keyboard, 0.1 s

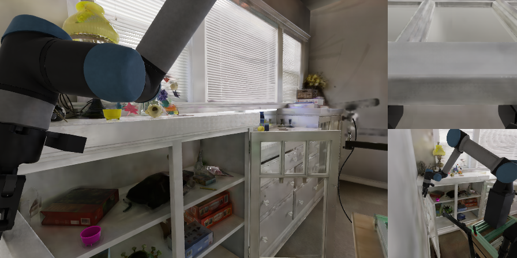R -277 163 217, -19 94 -27, 81 0 -59, 85. Camera 421, 0 11 99, 100 2 0

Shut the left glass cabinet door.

> d1 f1 w6 i1 q2 l1
